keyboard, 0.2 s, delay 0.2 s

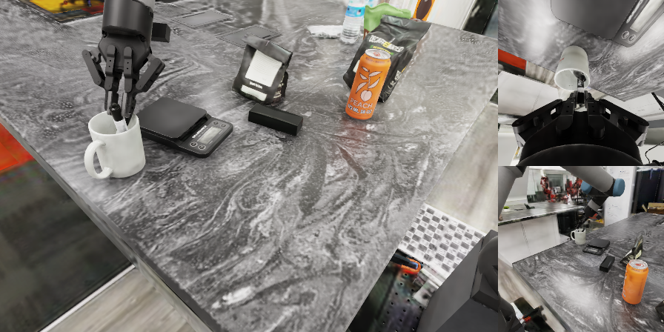R -193 281 469, -7 79 -61, 99 0 -11, 15. Camera 416, 4 65 76, 100 -6 0

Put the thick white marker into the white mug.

> f2 x15
